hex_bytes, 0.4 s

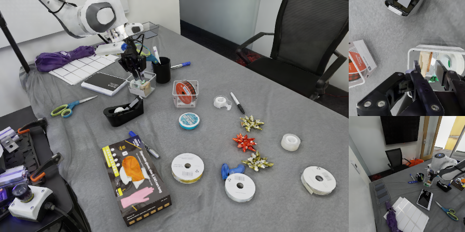R -177 518 821, 24 96 -13, -83 28 48, 30. Camera 615, -4 67 74, 100 6 0

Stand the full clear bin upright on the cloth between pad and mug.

7EB8198CA7FF7F27E3A89
